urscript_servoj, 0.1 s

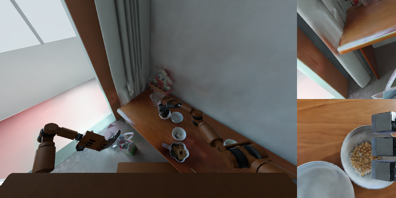R joints 134 -86 -105 -29 96 33 -80, 605 -141 115, -56 8 -83, -79 24 56, 52, tips -134 -49 134, -150 -108 130, -129 -137 125, -106 -164 119. L joints -84 -76 -118 91 -59 -114 2, 447 395 112, 91 31 -26, 32 -95 -1, 121, tips -131 38 143, -217 178 106, -192 209 105, -162 233 93. Torso joints 556. Base. Camera 89 1 880, 68 0 -73, 0 -100 0
servoj([2.3338, -1.5086, -1.8300, -0.4980, 1.6755, 0.5784, -1.3995]) # right
rq_move(138) # right
set_thumb([-0.134, -0.049, 0.134]) # right
set_index([-0.150, -0.108, 0.130]) # right
set_middle([-0.129, -0.137, 0.125]) # right
set_ring([-0.106, -0.164, 0.119]) # right
servoj([-1.4704, -1.3197, -2.0605, 1.5813, -1.0319, -1.9826, 0.0387]) # left
rq_move(0) # left
set_thumb([-0.131, 0.038, 0.143]) # left
set_index([-0.217, 0.178, 0.106]) # left
set_middle([-0.192, 0.209, 0.105]) # left
set_ring([-0.162, 0.233, 0.093]) # left
set_torso([0.556])
set_base([0.000, 0.000, 0.0000])

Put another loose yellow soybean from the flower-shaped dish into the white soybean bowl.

servoj([2.3348, -1.5114, -1.8270, -0.4888, 1.6846, 0.5785, -1.4134]) # right
rq_move(140) # right
set_thumb([-0.134, -0.048, 0.135]) # right
set_ring([-0.105, -0.163, 0.118]) # right
set_index([-0.216, 0.177, 0.107]) # left
set_middle([-0.191, 0.208, 0.105]) # left
set_base([0.000, 0.000, -0.0004])
